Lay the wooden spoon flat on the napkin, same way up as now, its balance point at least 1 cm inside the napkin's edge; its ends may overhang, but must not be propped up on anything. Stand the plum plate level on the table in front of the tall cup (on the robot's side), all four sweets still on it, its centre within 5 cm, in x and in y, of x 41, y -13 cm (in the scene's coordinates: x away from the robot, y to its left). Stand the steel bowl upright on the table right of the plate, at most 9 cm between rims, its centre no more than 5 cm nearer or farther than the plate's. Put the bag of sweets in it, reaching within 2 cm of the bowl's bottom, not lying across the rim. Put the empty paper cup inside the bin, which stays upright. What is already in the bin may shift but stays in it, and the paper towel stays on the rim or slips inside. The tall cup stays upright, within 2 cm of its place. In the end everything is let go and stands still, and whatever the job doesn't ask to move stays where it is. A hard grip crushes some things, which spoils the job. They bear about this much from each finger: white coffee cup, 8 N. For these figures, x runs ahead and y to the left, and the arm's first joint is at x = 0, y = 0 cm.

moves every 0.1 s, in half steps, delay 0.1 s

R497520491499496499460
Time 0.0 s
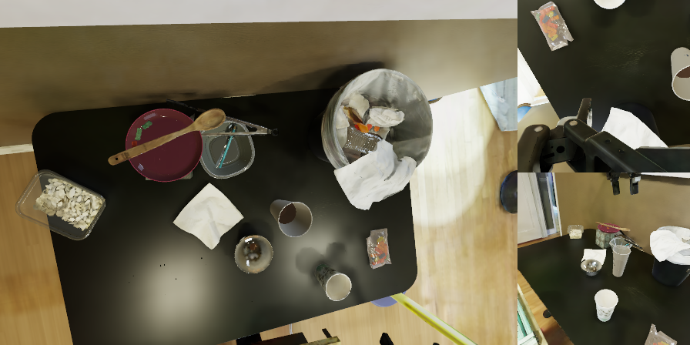C602 R582592171521597514405517525088e535516047

R496538482497492497460
R492574466492484494461
R491602453490478490470
R489628439488470487479
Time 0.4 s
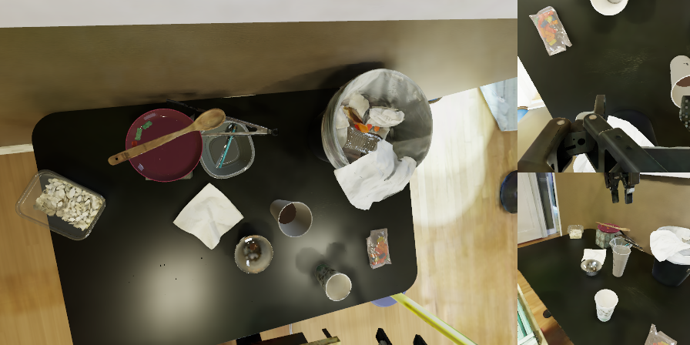C602 R582598168521597512404519522063e535516047

R488642429488466487488
R486650422486464486500
R486650419489464486500
R489648419490464484500
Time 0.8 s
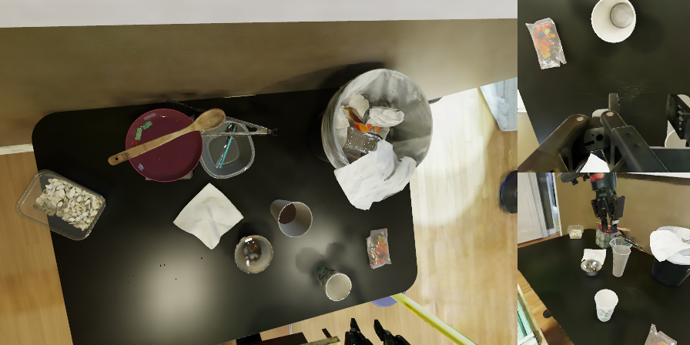C602 R579620160526596507404526505046e535516047

R491648421490464484500
R497646433490470487500
R501644443492474488500
R515632469495484491500
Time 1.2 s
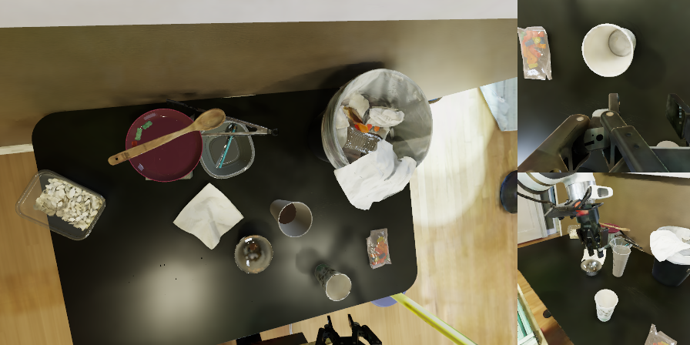C602 R578642148532594507406533487046e535515050

R524624488497492497500
R530606502
R529590511
R524558516
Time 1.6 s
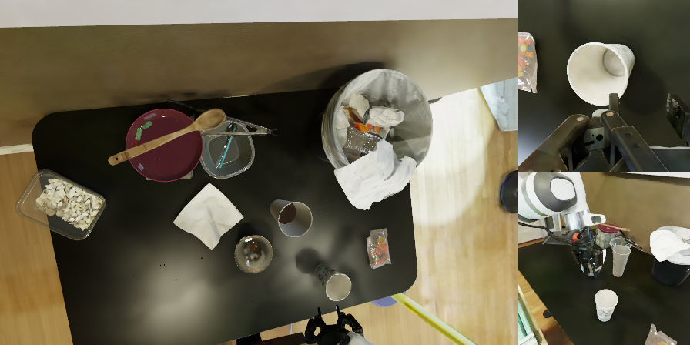C602 R581660144534594507408535481046e538514065

R515532519
R508512517
R505502514
R505496511
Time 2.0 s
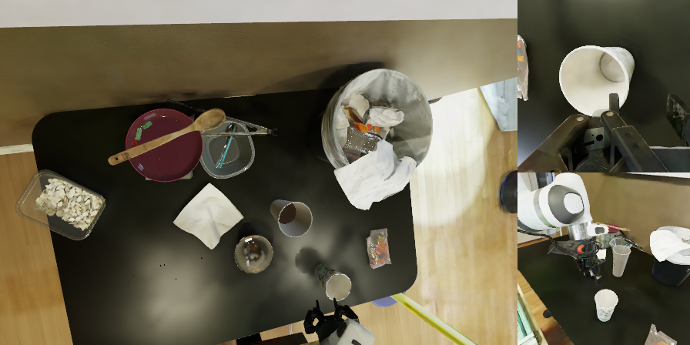C602 R582666145533594505408534481046e543516074

R505496509
R506498506
R503498503
hold
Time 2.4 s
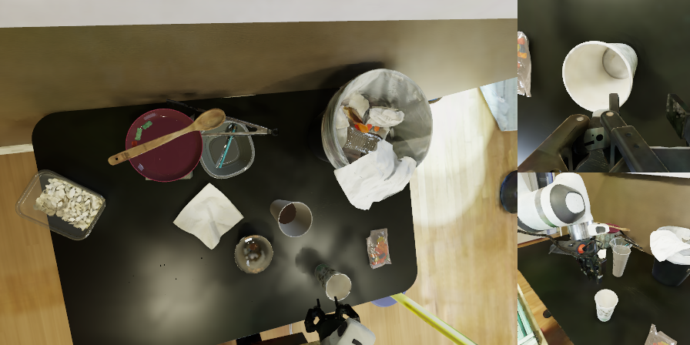C602 R583665146534594507408535482046e543516075

hold
hold
R506520500
R514538500
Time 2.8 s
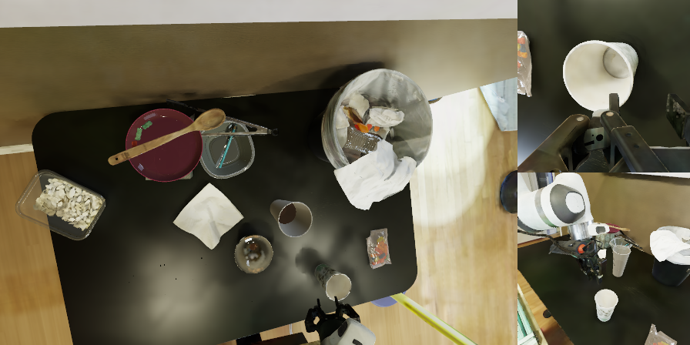C602 R583665146534594507408535482046e543516075

R520552500
R523562503
R524562505
R522558506
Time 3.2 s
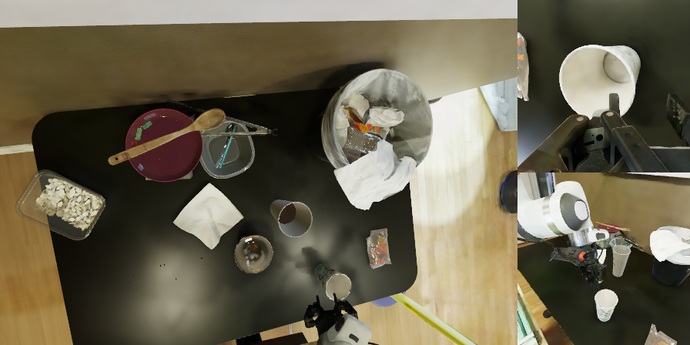C602 R585671146535594507408535481046e547518081

R522554506
R521548508
R520540506
R517532506
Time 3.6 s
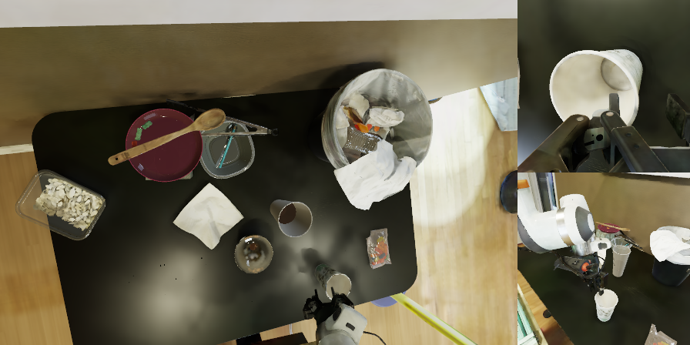C602 R587678146534594507408535481046e552521090

R515526505
R514522503
R513514502499500499468
R511508500499500499468
